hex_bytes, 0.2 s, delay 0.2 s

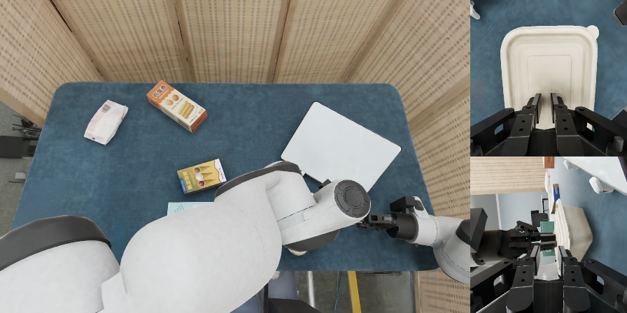R 357 754 99, -99 8 15, 7 100 -6, 24. L 213 762 98, 1 100 1, 67 0 -75, 14. Camera 839, 1 93 37, 100 -1 0

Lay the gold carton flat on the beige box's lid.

7D17557757F9804810B7B7736BE7EF7CB848864150
